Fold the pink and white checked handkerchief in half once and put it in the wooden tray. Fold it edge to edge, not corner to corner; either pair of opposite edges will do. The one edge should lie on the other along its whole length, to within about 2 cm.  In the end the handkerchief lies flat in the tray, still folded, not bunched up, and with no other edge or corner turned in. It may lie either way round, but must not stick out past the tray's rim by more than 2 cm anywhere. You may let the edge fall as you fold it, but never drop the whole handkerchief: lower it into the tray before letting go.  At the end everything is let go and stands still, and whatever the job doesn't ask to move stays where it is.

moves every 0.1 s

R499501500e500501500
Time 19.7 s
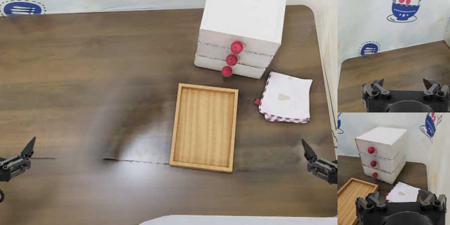C574 R577713298477557579596501527090e593647148 L415714300522558579596500473089e413671154

R498502500500499499500e499503501
R496504501500497498500e499507501
R493506501500495497500e498511502
R493510502500494496500e497514503
R493514501500494495500e497517504
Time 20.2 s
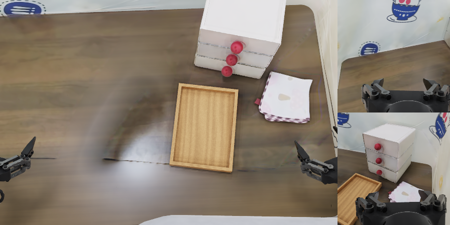C574 R573715298474558577593495536090e593651150 L415714300522558579596500473089e413671154

R492516501500493494500e496519505
R489519501499492494500e495522506
R489521502499491493500e495525509
R488523503499490492500e495527510
R488526503498490492500e495528512
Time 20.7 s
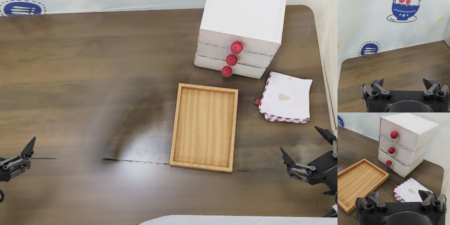C574 R566725298469564571584483552090e591662153 L415714300522558579596500473089e413671154

R488527503497489491500e495529514
R490528503497489490500e494530515
R491529505497490490500e493530517
R492530505496490489500e493530519
R493529506496490488500e494530521
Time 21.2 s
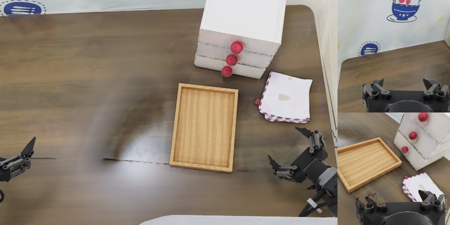C574 R562740299471574560566470569090e588676162 L415714300522558579596500473089e413671154

R495528507496490488500e494529522
R497527508495491488500e494528524
R500525510495492487500e493527525
R502522511496493487500e493526526
R504519512496494487500e493523526
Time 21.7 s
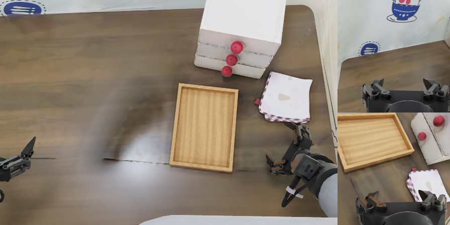C574 R563753302483585549545462581090e585689173 L415714300522558579596500473089e413671154

R506516513495495487500e494522527
R507512515496495487500e494521528
R508509516497496488500e494518526
R508507514497497488500e495516525
R509503514497498489500e495514525
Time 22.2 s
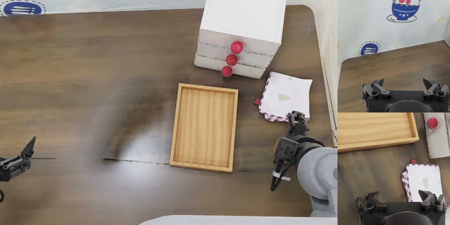C574 R568757309501590543528459586090e582698186 L415714300522558579596500473089e413671154

R508501514498499490500e495513523
R509499514499500490500e496511521
R507499511498500492500e496509519
R506498510498500493500e497508517
R506498509499500494500e497506514
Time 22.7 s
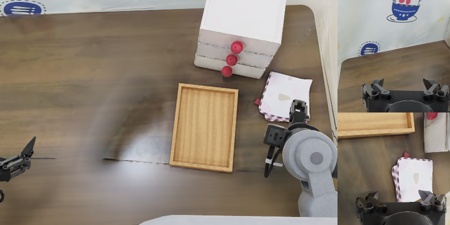C574 R573755314516590541521456587090e581703195 L415714300522558579596500473089e413671154

R503499506500500496500e498504509
R501501503e499502505
R500503500e499501503
R501503500
R501503499
R501503499
R501503499
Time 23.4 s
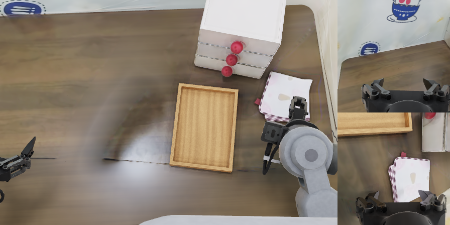C574 R573755316518589541520456587090e580703197 L415714300522558579596500473089e413671154

R501502499
hold
hold
hold
R500503502499500500485
R499507504499500500485
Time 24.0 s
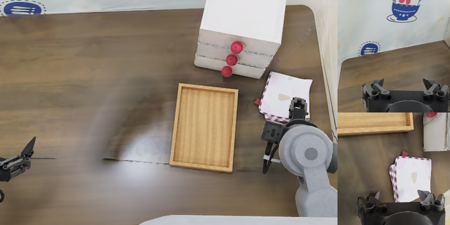C574 R574756316518590540520457588083e579704197 L415714300522558579596500473089e413671154

R498511508500501500463e476509503
R497514508500501500470e471510503
R496511505500501502481
R499509504500501501490
R501509503500501500494
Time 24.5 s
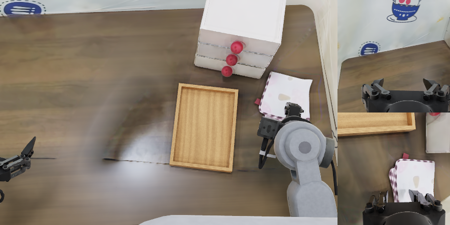C574 R573762319519590540521457588047e572707199 L415714300522558579596500473089e413671154

R500506502
R499504501e492502499
R499504502e492502498
R499505501501500500489
R501505501501500500489
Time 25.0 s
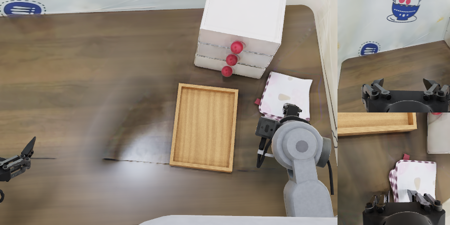C574 R573764320519589541521456587039e570707199 L415714300522558579596500473089e413671154

R500507499500500500481
R500508499499500501486
R500508499499500501479
R500508499499500500485
R500507498499500500481
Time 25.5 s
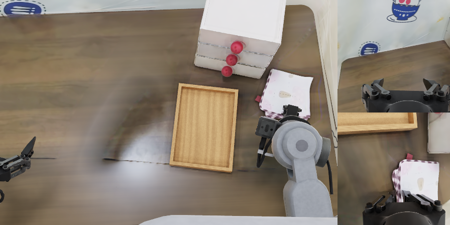C574 R573765321519589541521456587015e570707199 L415714300522558579596500473089e413671154

R499506497499500500484
R499505497499500500489
R498505496499500501491
R498504496499500501492
R499504496499500501492
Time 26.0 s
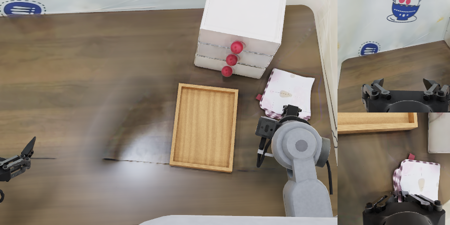C574 R573766321519589541521455587009e570707199 L415714300522558579596500473089e413671154

R499504497
R499504497
R499504497
R499504497
R499499498
R499494500500500500492
R500483504501500499492
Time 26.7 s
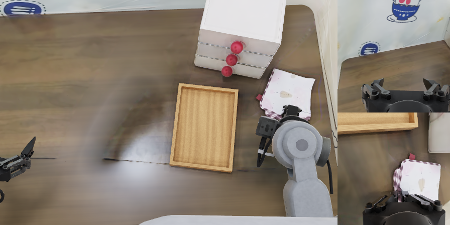C574 R573766320519590540521457588009e570707199 L415714300522558579596500473089e413671154

R500472508503499499492
R499459512506497499492
R500454510506495499492
R501454506506493500492
R500455503506492500492
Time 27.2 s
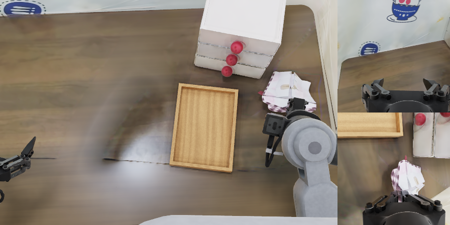C574 R573750322515588546514452587009e575706199 L415714300522558579596500473089e413671154

R498464498505490499492
R494472495505487499492e528485485
R492482491504484500492e532480479
R492488489503482499492
R492491488502482499492
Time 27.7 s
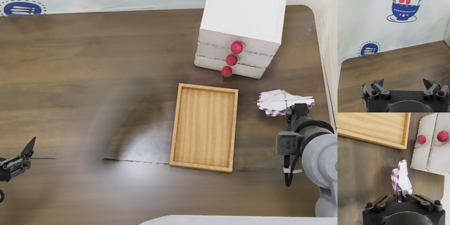C574 R568742318501586552492448585009e586699191 L415714300522558579596500473089e413671154

R490491487502482499492
R491490489503483499492e530474483
R491491490502485500492e529475487
R495493492501488499492
R494492495502491499492
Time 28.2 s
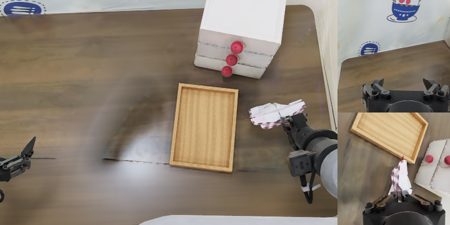C574 R564741312487585551471447580009e597689185 L415714300522558579596500473089e413671154

R493492496502492500492
R492492496502492500492
R494492497502492500492
R494492498502494500492
R496493499502495500492
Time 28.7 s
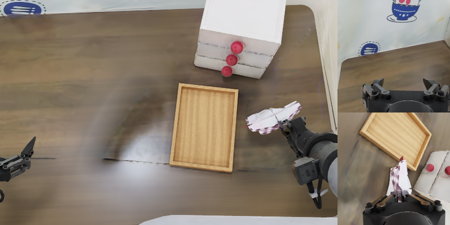C574 R562741310481584551462446575009e600686183 L415714300522558579596500473089e413671154

R493493498502494500492
R495494499502496500492
R497494500
R497494501
R497494502
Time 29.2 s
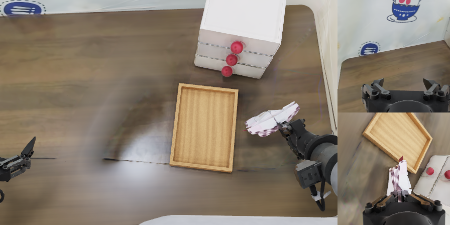C574 R562741309479584550459446573009e601684182 L415714300522558579596500473089e413671154

R496494502
R496494502
R497494502
R498496501
R499498501
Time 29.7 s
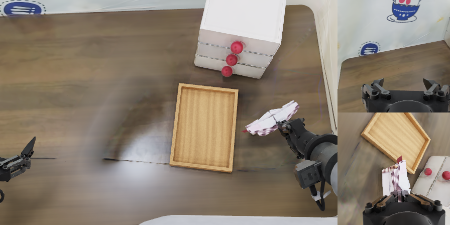C574 R561739309479583551459445573009e601684182 L415714300522558579596500473089e413671154

hold
hold
hold
hold
hold
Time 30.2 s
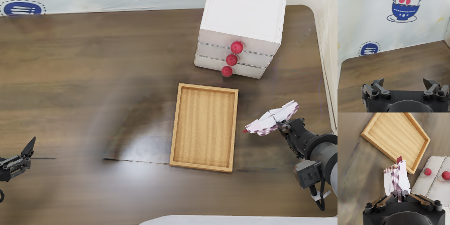C574 R561739309479583551459445573009e601684182 L415714300522558579596500473089e413671154

hold
hold
hold
hold
hold
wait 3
